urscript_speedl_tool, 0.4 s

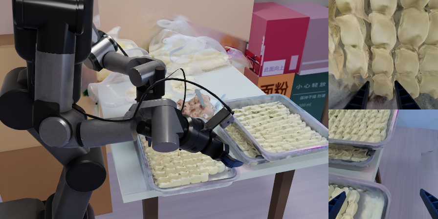R 190 616 818, 69 60 41, 48 5 -88, 101. L -62 737 1052, -1 100 0, 27 0 -96, 33. Camera 769, 0 50 87, 100 0 0

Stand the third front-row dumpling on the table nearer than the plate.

speedl(in_tool([0.000, 0.000, 0.000, 0.00, 0.00, 0.00]), a=5) # right
rq_move(0) # right
speedl(in_tool([0.001, 0.000, 0.000, 0.00, 0.00, -0.01]), a=5) # left
rq_move(207) # left
